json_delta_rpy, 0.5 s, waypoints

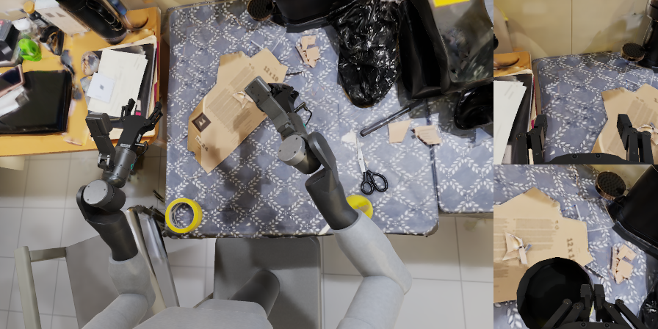R 619 -111 185, 80 25 -54, 50 -77 39, 5. L 569 231 244, 95 -15 -26, -15 -99 1, 72. Camera 288 -198 956, 16 20 -97, 3 -98 -20

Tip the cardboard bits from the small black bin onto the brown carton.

{"right": {"position": {"x": -23.9, "y": -56.4, "z": -15.5}, "rotation": {"roll": 8.7, "pitch": 17.5, "yaw": -5.3}, "grip": 0.00}}
